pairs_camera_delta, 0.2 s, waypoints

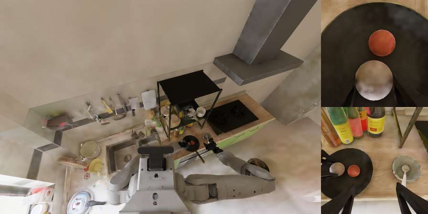R 519 399 1359, -26 -24 93, 94 -29 19, 62. L 342 466 1517, 59 18 79, 52 67 -54, 53. Camera 1540, -3 -62 -79

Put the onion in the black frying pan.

R: position x=+0 y=+0 z=+0 rotation rx=+0.0 ry=+0.0 rz=+0.0 grip=+1 | L: position x=+2 y=+0 z=-2 rotation rx=-0.1 ry=+0.6 rz=+0.1 grip=-5
